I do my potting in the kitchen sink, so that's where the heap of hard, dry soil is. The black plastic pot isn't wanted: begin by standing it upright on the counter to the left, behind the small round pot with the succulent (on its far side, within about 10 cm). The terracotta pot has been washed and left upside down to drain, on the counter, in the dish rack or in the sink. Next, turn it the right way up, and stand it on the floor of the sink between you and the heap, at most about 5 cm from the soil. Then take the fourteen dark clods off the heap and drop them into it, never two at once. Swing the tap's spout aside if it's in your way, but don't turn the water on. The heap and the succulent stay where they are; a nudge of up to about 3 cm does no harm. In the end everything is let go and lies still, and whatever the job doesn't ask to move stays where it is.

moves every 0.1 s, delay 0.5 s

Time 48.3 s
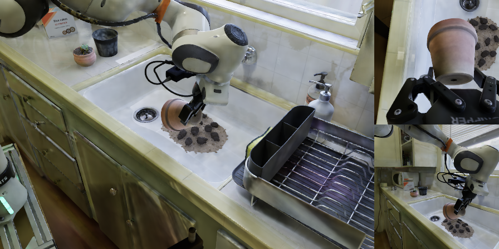C539 R502668466470591528563497578075e414559424

R487526530507503508490
R484529533508503509490
R488523528507503507490
R487525528507503508490
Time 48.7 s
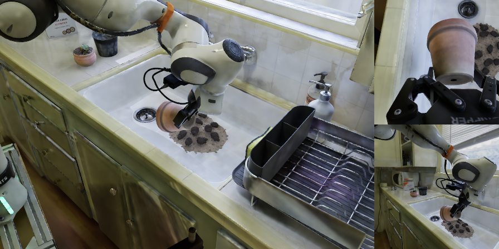C539 R496677473464587533565498576075e418562426

R486526530507503508490
R484529533508502509490
R488523528507502507490
R489527527507502507490
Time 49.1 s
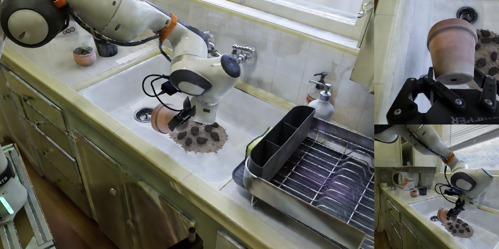C539 R491686480459583537567500575075e421566427

R490530527507502507490
R492527525507502507490
R496531522506502505490
R501534519505502504490
